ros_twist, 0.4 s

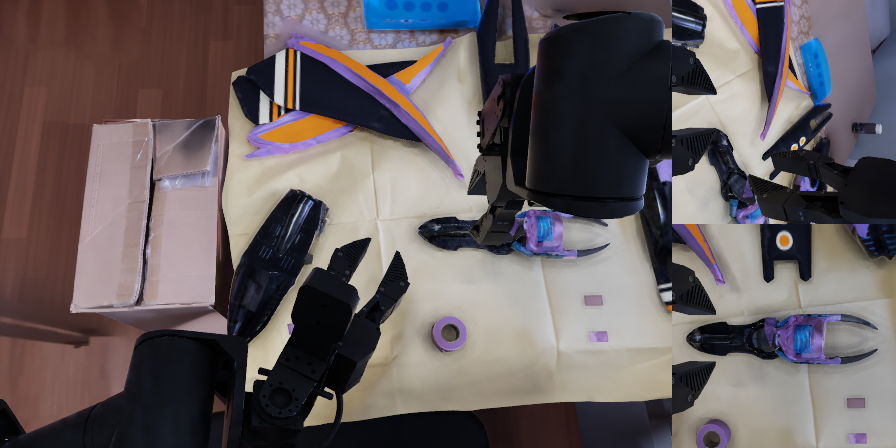R 379 -176 105, 0 3 -100, -100 4 0, 45. L 315 -46 124, 73 -37 -58, -45 -89 0, 32. Camera 152 4 794, 29 0 -96, -1 -100 0

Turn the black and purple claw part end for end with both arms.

finished: true
